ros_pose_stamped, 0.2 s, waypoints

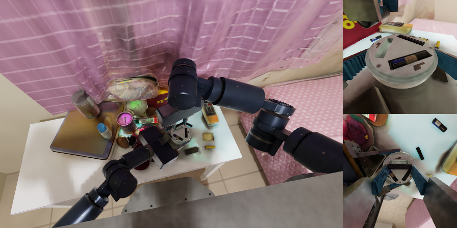R 438 -93 99, -1 0 -100, 32 -95 -1, 42. L 419 -93 41, 43 -82 -38, -89 -46 0, 91. Base. Head -10 60. Camera 151 -12 701, 49 -8 -87, -17 -99 0
right_pose: {position: {x: 0.4376, y: -0.0927, z: 0.0988}, orientation: {x: -0.987, y: -0.163, z: 0.004, w: 0.002}}
right_gripper: {position: 0.0422}
left_pose: {position: {x: 0.4191, y: -0.0929, z: 0.0412}, orientation: {x: 0.710, y: -0.429, z: 0.476, w: 0.291}}
left_gripper: {position: 0.0914}
base: {forward: 0.0000, left: 0.0000, turn_left: 0.000}
head: {pan: -0.173, tilt: 1.048}

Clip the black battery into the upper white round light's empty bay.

right_pose: {position: {x: 0.4359, y: -0.0903, z: 0.0873}, orientation: {x: -0.986, y: -0.165, z: 0.005, w: 0.002}}
right_gripper: {position: 0.0296}
left_pose: {position: {x: 0.4190, y: -0.0931, z: 0.0413}, orientation: {x: 0.710, y: -0.430, z: 0.476, w: 0.291}}
left_gripper: {position: 0.0754}
base: {forward: -0.0001, left: -0.0001, turn_left: 0.000}
head: {pan: -0.172, tilt: 1.046}
